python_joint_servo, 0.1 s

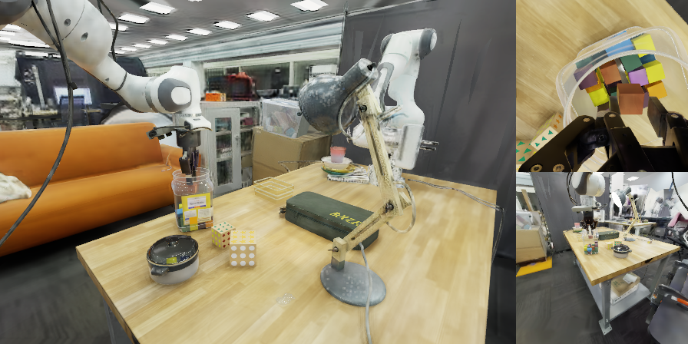R joints 18 48 -13 -74 11 120 64, 739 108 165, 0 1 -100, 89 46 0, 33. Camera 143 -477 440, 84 46 -29, 49 -87 1
arm.servo_j([0.310, 0.832, -0.235, -1.295, 0.200, 2.103, 1.121])
arm.gripper.move(0.033)

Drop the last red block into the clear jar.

arm.servo_j([0.321, 0.808, -0.247, -1.301, 0.190, 2.084, 1.155])
arm.gripper.move(0.038)
